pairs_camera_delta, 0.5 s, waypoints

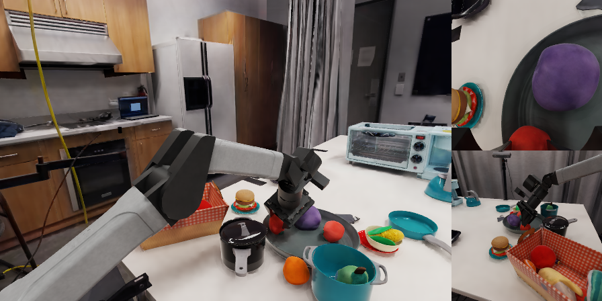R 148 202 679, 18 54 82, 65 57 -51, 39. Camera 423, -4 -96 -26

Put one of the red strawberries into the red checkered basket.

position x=-14 y=-52 z=-20 rotation rx=+0.0 ry=-0.6 rz=+0.0 grip=-39
